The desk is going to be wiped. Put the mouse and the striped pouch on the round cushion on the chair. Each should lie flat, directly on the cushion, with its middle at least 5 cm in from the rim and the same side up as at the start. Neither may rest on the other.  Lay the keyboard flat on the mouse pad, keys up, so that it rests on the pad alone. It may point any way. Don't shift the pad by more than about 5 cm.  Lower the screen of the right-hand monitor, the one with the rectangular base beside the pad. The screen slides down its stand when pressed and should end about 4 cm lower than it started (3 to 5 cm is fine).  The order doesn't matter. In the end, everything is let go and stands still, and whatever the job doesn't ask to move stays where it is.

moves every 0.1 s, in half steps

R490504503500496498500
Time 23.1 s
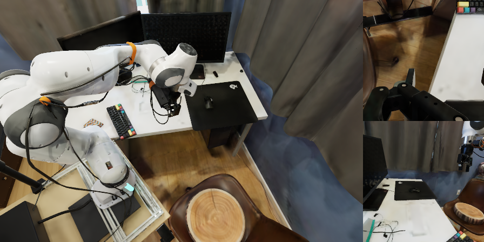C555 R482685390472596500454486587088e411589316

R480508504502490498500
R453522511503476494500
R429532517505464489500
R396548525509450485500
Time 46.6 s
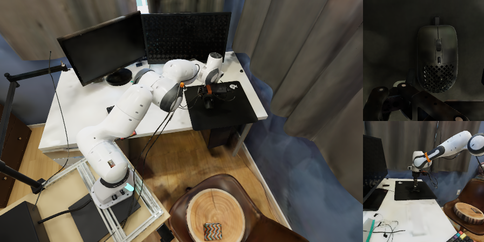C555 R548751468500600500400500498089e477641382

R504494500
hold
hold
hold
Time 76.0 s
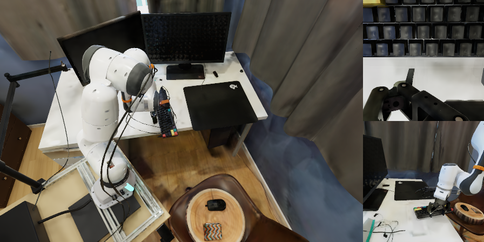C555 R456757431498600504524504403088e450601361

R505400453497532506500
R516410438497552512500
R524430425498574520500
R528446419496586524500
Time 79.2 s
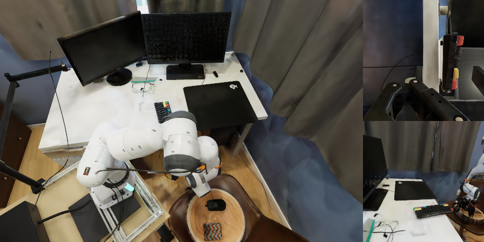C555 R488763388451506587500400506069e501641322

R512472515516502502500
R509468513514502501500
R505468514512502501500
R503468514512502503500
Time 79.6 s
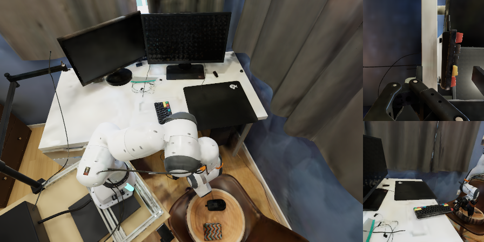C555 R489762388451503587500400504069e501642321

R503474512510502501500
R503482510506502501500
R503490506
R500496502
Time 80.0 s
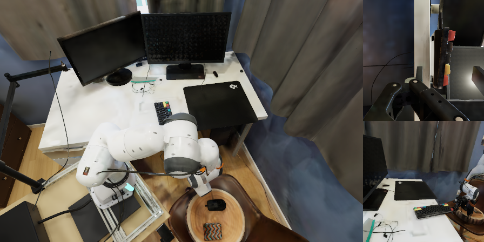C555 R489759389451500587500400500069e501642321

hold
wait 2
R493500511
R486500522
R480500538
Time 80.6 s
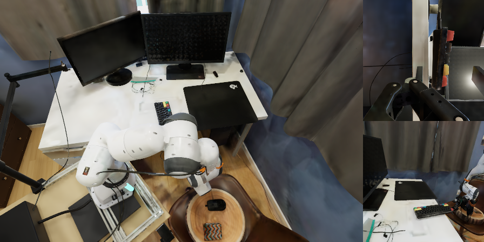C555 R489758391451499587501400499069e501642321

R473504551
R472508559496500498500
R470514563494502497500
R471518565494502497500
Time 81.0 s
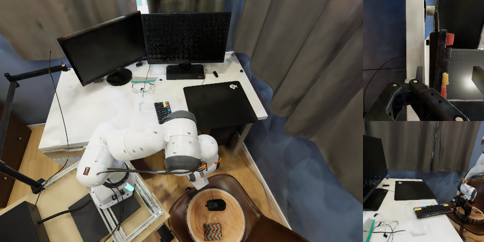C555 R485757398450497586502400497069e501642323

R470518563494502497500
R473518553492502497500
R478520542492502497500
R487520527492504497500
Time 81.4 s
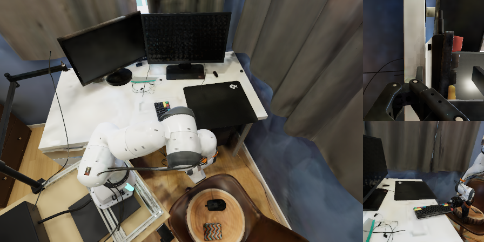C555 R481757405448497586502400497069e501642327

R496520517492504497500
R499518510494506497460
R501518506494506497460
R501518506494504497460
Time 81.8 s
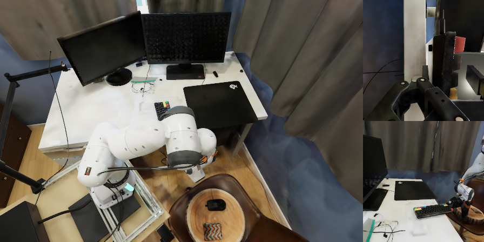C555 R480757406449497586501400498050e501642327

R501518506492504497460
R499510506496504498460
R497502506498502500465
R497500506500500500468
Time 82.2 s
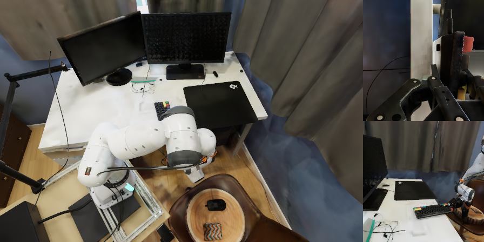C555 R481759407450500587500400500033e501642328

R498500504500500498468
R500498502500500498468
hold
hold
hold
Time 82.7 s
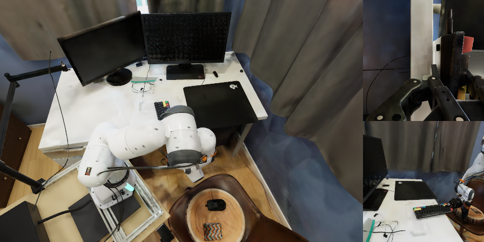C555 R480759407451500587500400500032e501642328

hold
hold
hold
hold
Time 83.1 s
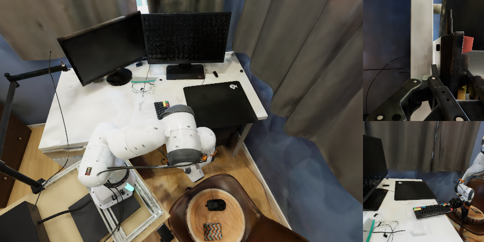C555 R480759407451500587499400500032e501641329

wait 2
R500486500
R500472500
R510450501
R520432500
R559432502500502502490
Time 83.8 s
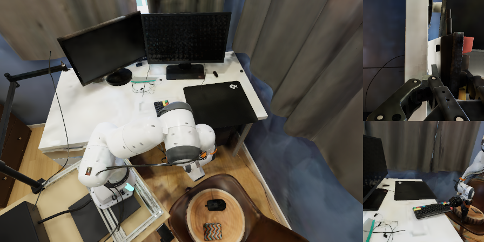C555 R482756408451502587498400501032e500638329

R591438505502504504490
R626448509503508506490
R648458513507508507490
R660464514509510509490
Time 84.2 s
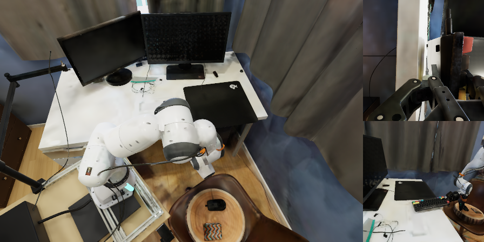C555 R499752410454507589495400505032e498635330

R664468513511510511490
R666476511513510511490
R666482509513510513490
R668486509515510512490
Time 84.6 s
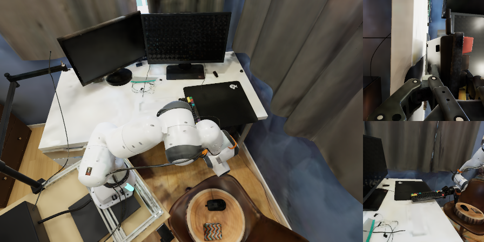C555 R523750413459508591495400507032e500639329

R668488507515510512490
R669490505515508511490
R669490505515508511490
R655492504513506511490
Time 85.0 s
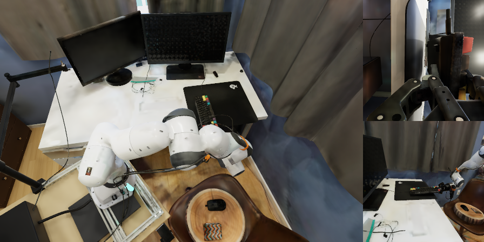C555 R547750416465507593496400506032e503649329

R641494504513506511490
R607506501513504509490
R580516498513502509490
R552526493513500509490
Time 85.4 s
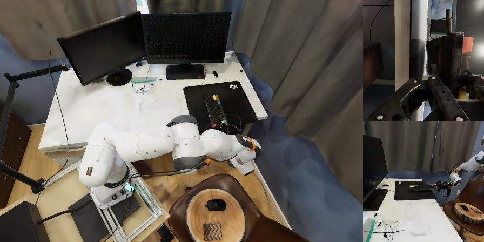C555 R561753418468507594496400506032e505660331

R535532488513500509490
R524528483513498509490
R520530482511500509490
R518524482507500507490
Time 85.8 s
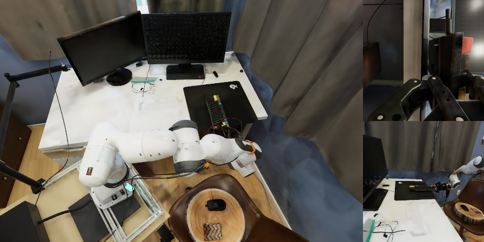C555 R563756419467503594497400502032e506668331

R516518484505500508490
R514510484505500506529
R514506484503500506529
R512506483503500506529
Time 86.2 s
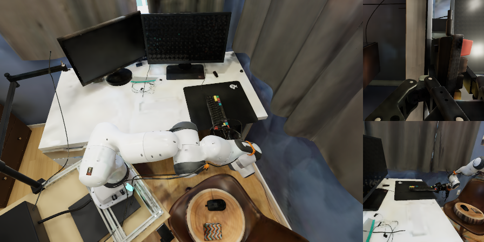C555 R563756419466501594498400500044e506671331

R512508483501500506520
R514518480498502504511
R514526478
R508526481
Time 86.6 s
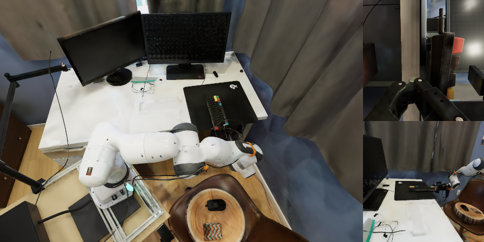C555 R565756418467499594500400499060e506673331

R505520485
R497512494
R496502502
R495496507
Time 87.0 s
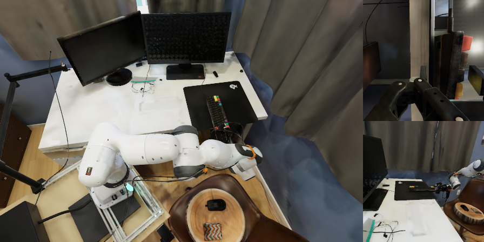C555 R565759416468500595500400500060e506675330

R496494504
R496496502
R496498498
R498498498
R498498498
R498498498
R498498498
R498498498
R496498498
R496498498
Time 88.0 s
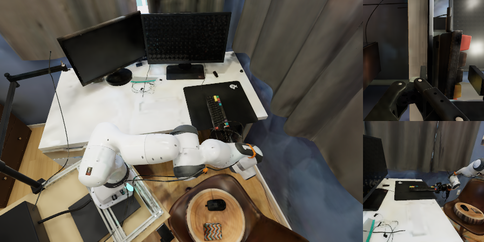C555 R565758417467501594500400500060e506674330

R496500498
hold
hold
hold
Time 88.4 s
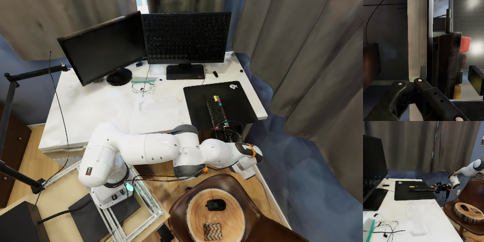C555 R565758417467501594500400501060e506674330

hold
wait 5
R505500489
R508500477
R517498454
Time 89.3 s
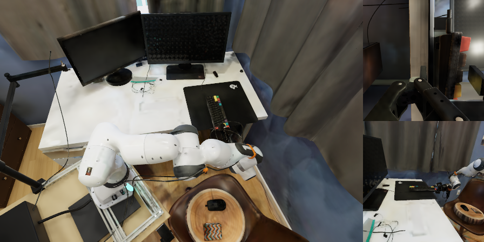C555 R565758416467501594500400502060e506674329

R523496433
R523492427
R519488430506500501500
R503474451506506501500
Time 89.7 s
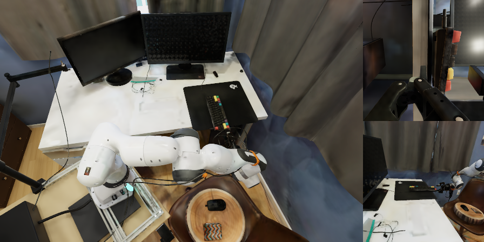C555 R569758405470503595499400502060e506673325

R489462473506510501500
R478460498504510502500
R480458518504510502500
R485468534504510502500
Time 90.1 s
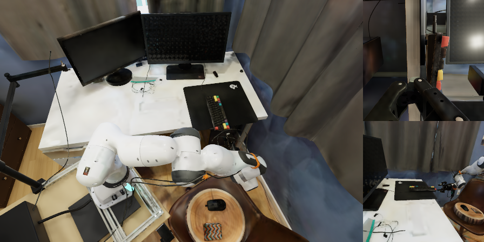C555 R567754402472502596500400502060e506667322

R492478541504508500500
R495484549504506500500
R498486557504506500500
R500486560502506500500
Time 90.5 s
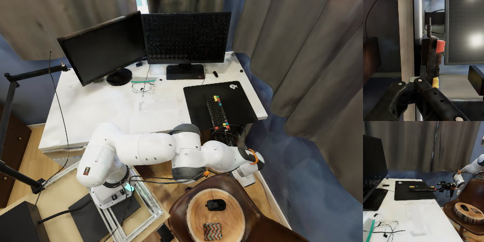C555 R565753407473501596500400501060e506663324

R502484562502506500500
R504482562504506500500
R504482562504506500500
R503482568504506500500
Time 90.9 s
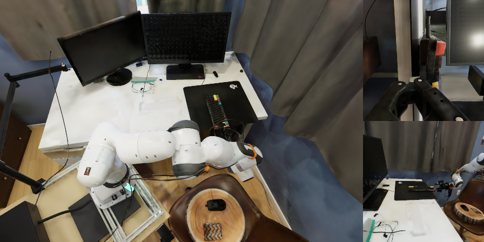C555 R565752413474503596500400503060e505661326

R500480576506504499500
R500480574506504499500
R501480568506504499500
R503480550506504499500
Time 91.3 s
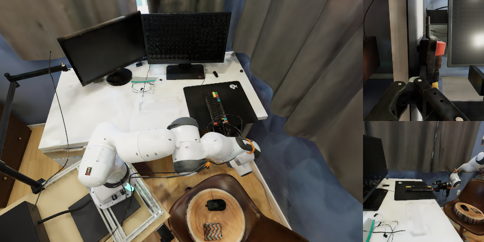C555 R563752420474503596500400503060e505661329

R506482536506504501500
R509480527508504501500
R508480523508506501500
R508480523508506501500
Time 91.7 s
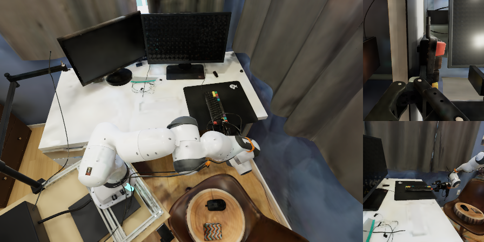C555 R563752422474503596500400503060e505661330

R508480523508506501500
R508484521506504499500
R506488516
R503494508
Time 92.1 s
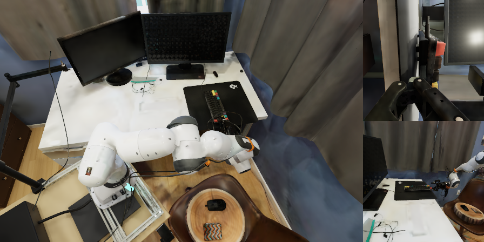C555 R564749424476501597500400501060e505661330

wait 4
R501506494
R503512488
R509508469
R513502448
R516476442
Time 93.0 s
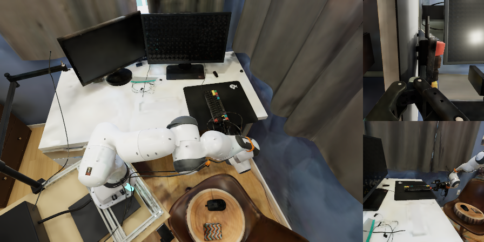C555 R565749423476501597500400500060e505660330

R516446438
R505398451
R493364469
R474342499496496498500
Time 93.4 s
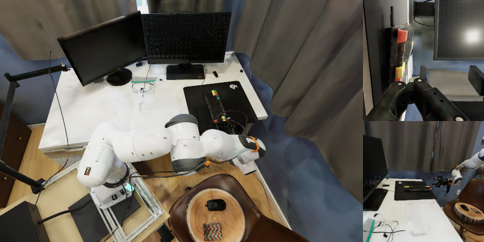C555 R569735419477500597497400499060e503651327

R458332520495496492500
R435346549492498483494
R421368568489500475494
R408396588486504465490
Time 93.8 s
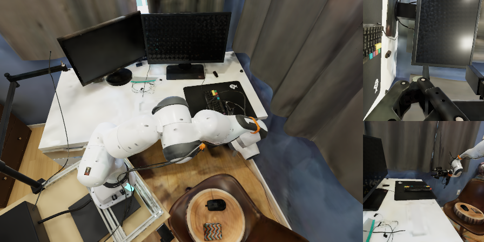C555 R562710429476502597487401498053e495630330

R402414599486504457495
R400424603485504453491
R404426602485506451500
R410424600485506451491
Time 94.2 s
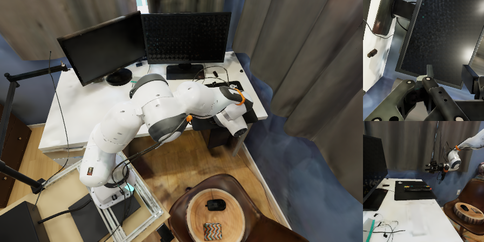C555 R547696450478511597464407503043e482613338

R414420599487506449495
R418418599487506449492
R422416601489504449495
R424414602489504449492
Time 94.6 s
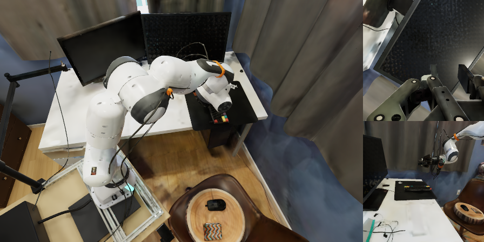C555 R532683468484521596442419508033e467602344

R428414604491504449495
R430412606493504448492
R433410609493504448495
R439408613495504448492
